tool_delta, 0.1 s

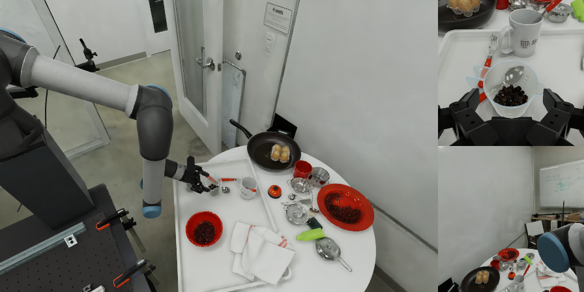R -54 927 660, 78 62 9, 12 0 -99, 84. Camera 1019, 0 71 70, 100 0 0

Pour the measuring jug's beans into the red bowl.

R491499512500500500501
